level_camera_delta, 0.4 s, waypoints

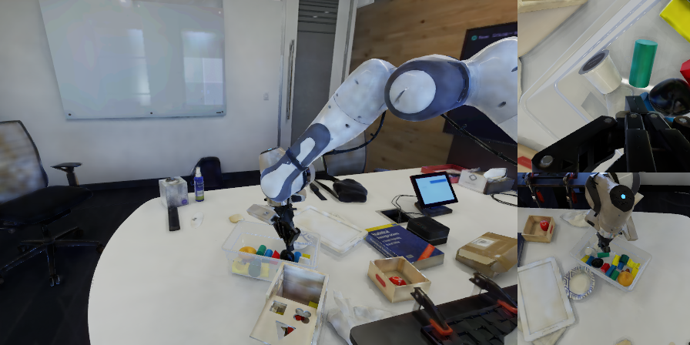R 120 554 769, 23 97 -13, -50 23 84, 2. Camera 669, 1 34 94, 100 -2 0

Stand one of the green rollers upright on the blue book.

R476524502507506503540
